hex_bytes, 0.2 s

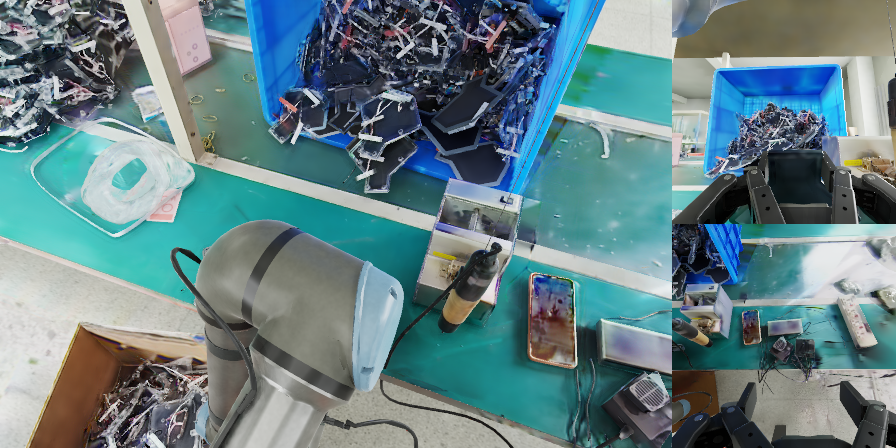R 427 348 66, 17 87 46, 94 0 -35, 88. L -3 650 346, 32 -35 88, 94 0 -34, 57. Camera 768, -1 80 60, 100 1 0

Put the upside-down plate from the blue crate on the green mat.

8008008008008008000007F08007AA8037A280198D
